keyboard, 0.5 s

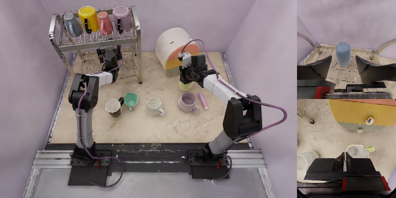R 201 725 542, -30 70 64, 90 -2 44, 6. L -250 709 739, -32 5 95, 95 3 32, 86. Camera 858, 0 87 49, 100 -1 0

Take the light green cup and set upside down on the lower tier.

R> x6 L> a1 x1
